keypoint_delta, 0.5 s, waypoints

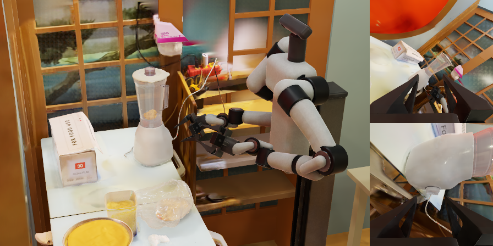R -22 1106 2165, -87 49 4, -46 -83 31, 61. L 61 930 1818, -85 -17 50, 41 -80 43, 55. Camera 1203, 0 44 90, 100 0 0

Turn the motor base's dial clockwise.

done
